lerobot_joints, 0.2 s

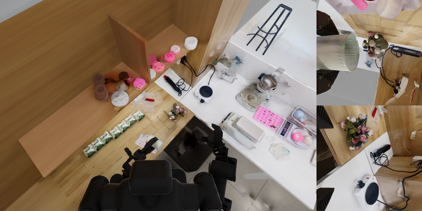R joints 27 -11 -35 -155 -6 67 43, 383 -339 154, 80 23 -56, 28 -96 1, 108. L joints 35 26 -24 -131 103 11 2, 299 -26 121, 66 -74 -9, 21 7 97, 59. Camera 64 -39 1214, 41 0 -91, -2 -100 -1
{"right_j1.pos": 26.8, "right_j2.pos": -10.9, "right_j3.pos": -34.8, "right_j4.pos": -155.2, "right_j5.pos": -5.9, "right_j6.pos": 67.0, "right_j7.pos": 43.2, "right_grip.pos": 100, "left_j1.pos": 35.0, "left_j2.pos": 26.0, "left_j3.pos": -23.7, "left_j4.pos": -130.6, "left_j5.pos": 103.3, "left_j6.pos": 10.7, "left_j7.pos": 1.6, "left_grip.pos": 54}

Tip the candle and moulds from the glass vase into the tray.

{"right_j1.pos": 26.8, "right_j2.pos": -10.9, "right_j3.pos": -34.8, "right_j4.pos": -155.2, "right_j5.pos": -5.9, "right_j6.pos": 67.0, "right_j7.pos": 43.2, "right_grip.pos": 100, "left_j1.pos": 33.4, "left_j2.pos": 28.5, "left_j3.pos": -24.9, "left_j4.pos": -130.3, "left_j5.pos": 83.0, "left_j6.pos": 8.8, "left_j7.pos": -2.5, "left_grip.pos": 17}
